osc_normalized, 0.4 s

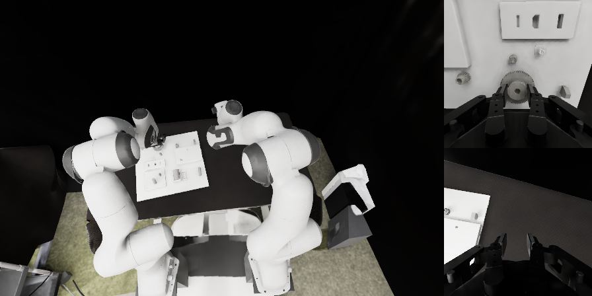R 624 -74 178, 40 14 -91, 33 -94 0, 34. L 624 300 59, 16 1 -99, -16 99 -1, 31. Camera -175 -33 1194, 55 -3 -83, -6 -100 -1

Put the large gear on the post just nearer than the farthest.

[-0.003, -0.001, 0.004, 0.000, 0.000, 0.000, 0.21, -0.003, -0.011, 0.006, -0.008, 0.001, 0.003, 1.00]
